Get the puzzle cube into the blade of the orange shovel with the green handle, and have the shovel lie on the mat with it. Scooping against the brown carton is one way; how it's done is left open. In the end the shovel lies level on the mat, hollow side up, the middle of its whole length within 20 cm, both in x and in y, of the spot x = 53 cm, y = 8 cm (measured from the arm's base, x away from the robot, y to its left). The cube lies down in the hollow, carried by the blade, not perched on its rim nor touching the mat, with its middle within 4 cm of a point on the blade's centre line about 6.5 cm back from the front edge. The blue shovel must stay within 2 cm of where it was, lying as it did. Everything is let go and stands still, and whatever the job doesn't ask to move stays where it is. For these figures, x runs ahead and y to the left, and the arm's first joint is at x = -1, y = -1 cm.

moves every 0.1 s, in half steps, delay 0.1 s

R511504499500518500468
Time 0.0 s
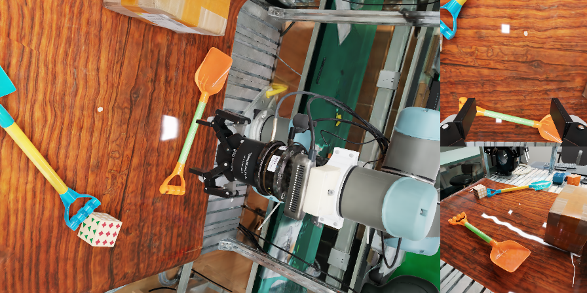C644 R617611182501600498474498403088

R522508495500536500468
R553516490500556500469
R576522484502564499483
R591528483503574501500
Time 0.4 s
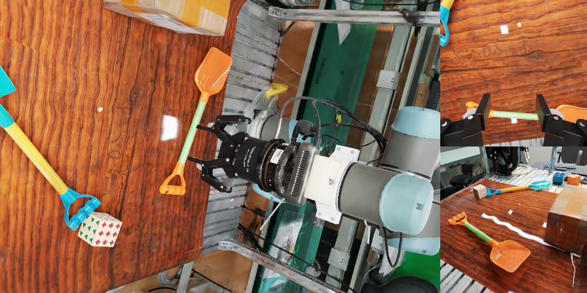C644 R625614180501600498447499415056

R589528484503580501500
R589528484501584502500
R588530482500586500500
R588532482502588499500
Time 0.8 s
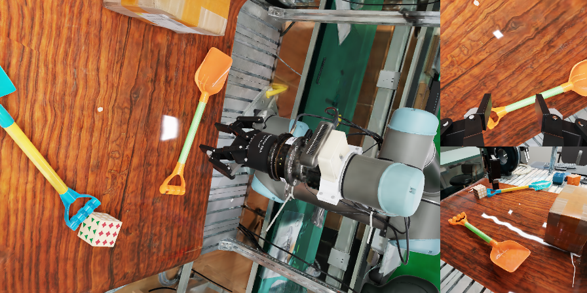C644 R640619177500600498415499448056

R588536482502588499500
R583544485503584501500
R578550485503580501500
R568562486502572499500
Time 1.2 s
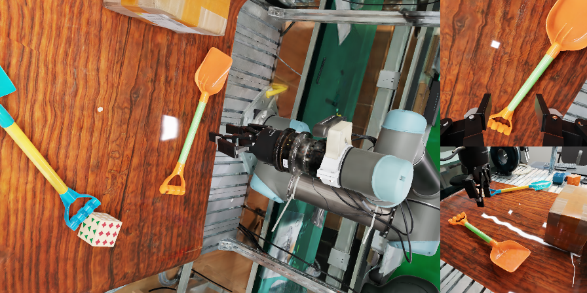C644 R658628174500600500400500507056

R560570488500566500500
R540574494500550500500
R528572497501538502500
R511552499500518500500
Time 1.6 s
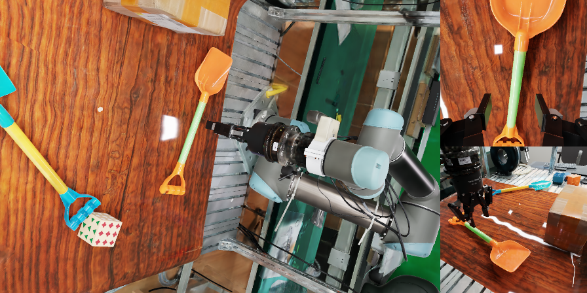C644 R666642172500600500409500541056

R506536499500508500500
R498512501
R500506500
hold
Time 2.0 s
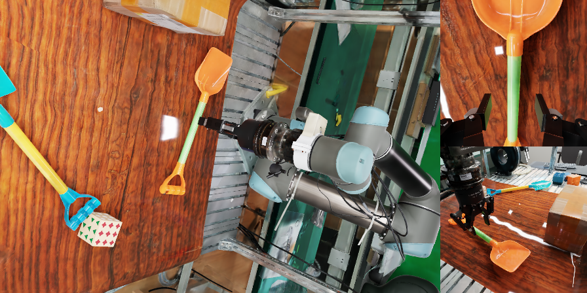C644 R667646172500600500410501544056

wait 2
R500510500
R498522501
R500546500503498501500
R500560500
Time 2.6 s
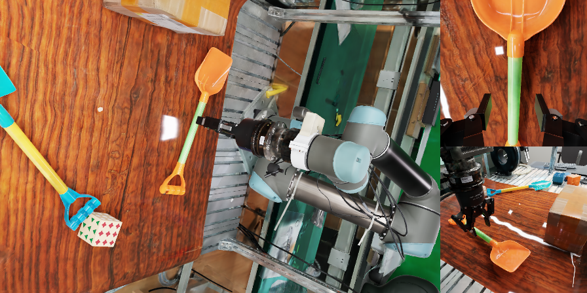C644 R667649172500600500410500544056

R502552499
R500536500
R500514500500500500460
R502506499500500500460
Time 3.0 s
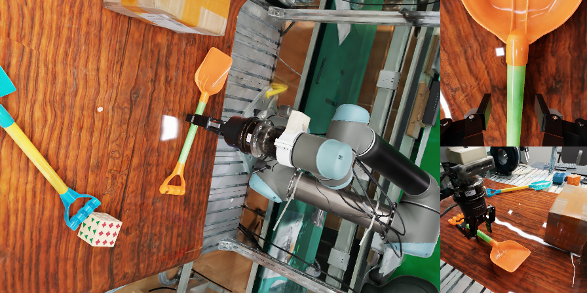C644 R667657172500600501410499543056

R502500499500500500460
R502500499500500500460
R502500499499500498475
R502500499499500498481
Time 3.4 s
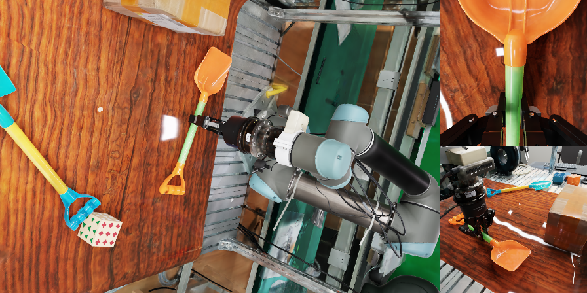C644 R667657172500600501410499543019

R502500499500500500482
R500492500500500500482
R497486499
R478474498
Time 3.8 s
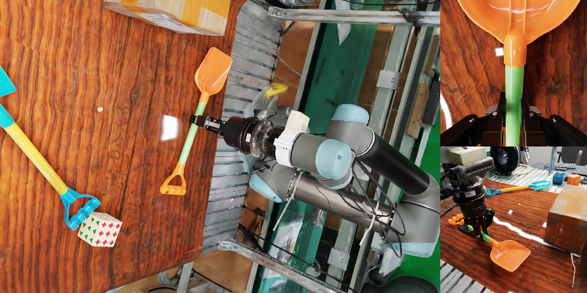C644 R667656172500600501410500543019

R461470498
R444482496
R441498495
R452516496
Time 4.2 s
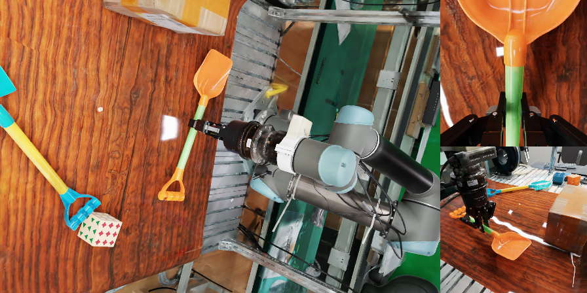C644 R659653171500600501410500543019

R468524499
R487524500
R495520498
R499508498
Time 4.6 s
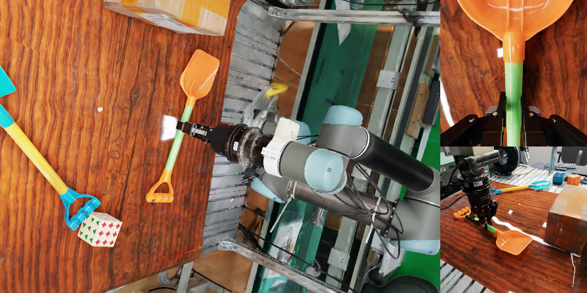C644 R655656171500600501410500543019

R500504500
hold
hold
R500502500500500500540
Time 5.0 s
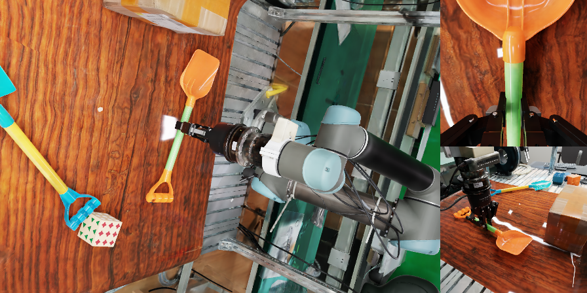C644 R655657171500600501410500543019

R500500500500500500540
R500486500500500500540
R500470500500500500540
R495426498501500502540
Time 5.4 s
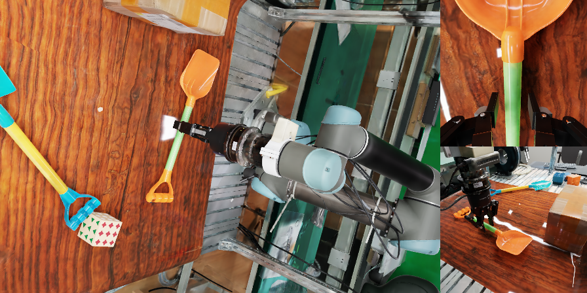C644 R655655171501600501410500543052

R488394495501502502537
R452386474500504500524
R421402454498504501511
R390444434498504501500
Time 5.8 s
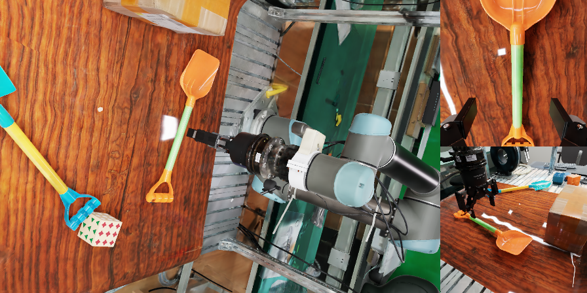C644 R647636167500600501411500545088

R379474426500506500500
R369498421500508500500
R368498423500508500500
R370500422498508501500
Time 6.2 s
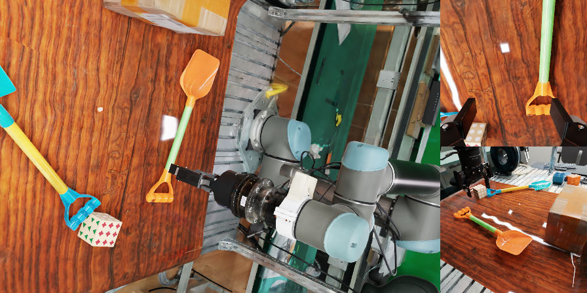C644 R628633155500600500412500548088

R369500421500506500500
R371502420500506500500
R370502422500506500500
R390524434
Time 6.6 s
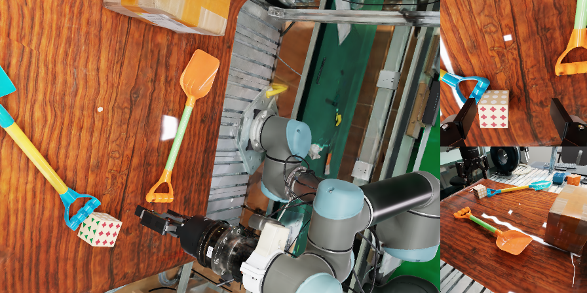C644 R603633141500600500415500552088

R406542444
R446550468
R473540483
R495522496
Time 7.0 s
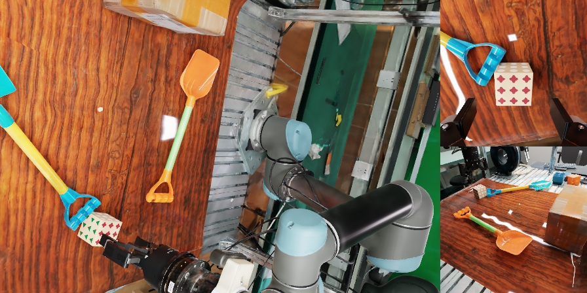C644 R589640132500600500415500553088

R498512496
hold
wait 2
R499512498499502498500
R499522498
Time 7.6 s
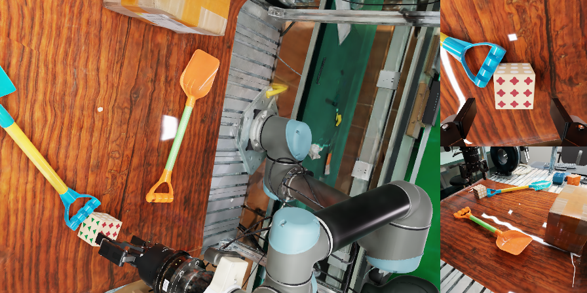C644 R588642132500600500415500553088

R501544497
R501560497
R501554497
R501536497
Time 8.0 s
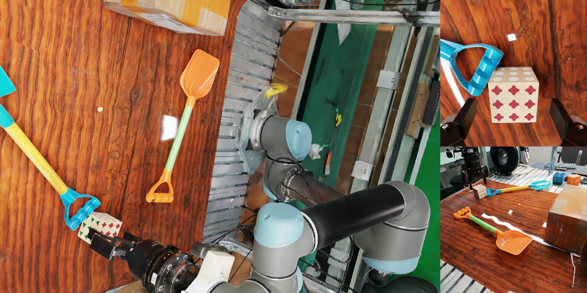C644 R588651131500600500416500554088

R502512499500500500460
R502504499500500500460
R500498500500500500460
R500498500500500500460
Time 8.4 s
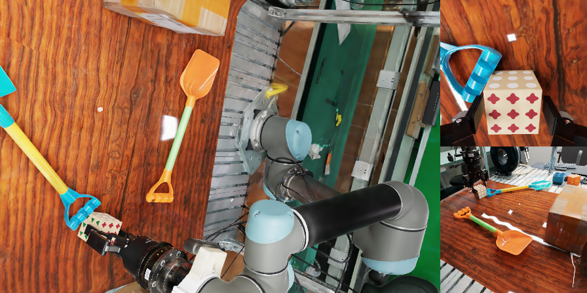C644 R588653131500600500416500554065

R500498500500500500460
R500498500500500500460
R500498500500500500460
R500480500
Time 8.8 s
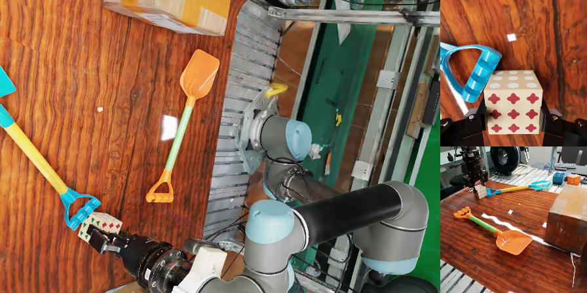C644 R588653131501600500416501554056

R500460500
R517414516
R535382531
R570396562504498498490
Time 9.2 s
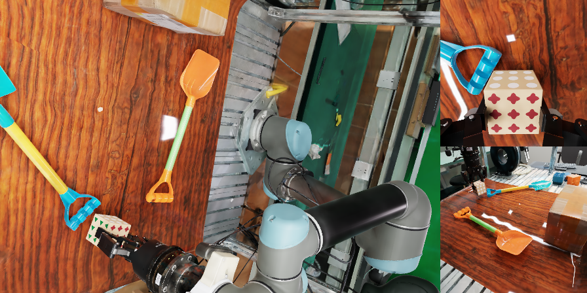C644 R590643133501600500416501554056

R594434581507498496490
R614476598512496493490
R616488599515496494490
R617498600516494491490
